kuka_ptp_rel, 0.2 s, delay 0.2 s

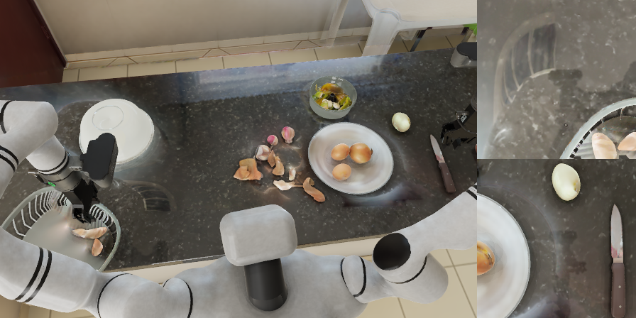R joints 65 21 -142 -45 -64 -111 171, 273 -478 163, 0 -1 -100, -12 -99 1, 20. L joints 64 12 23 93 41 81 -92, 249 349 99, 1 0 -100, -99 14 -1, 39. Camera -137 69 883, 52 -7 -85, -13 -99 0

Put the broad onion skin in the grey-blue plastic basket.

R: GRIP(20.1)
L: PTP_REL {A1 -2.05, A2 4.44, A3 -1.33, A4 -0.06, A5 -1.20, A6 -1.16, A7 -4.54}
L: GRIP(62.0)
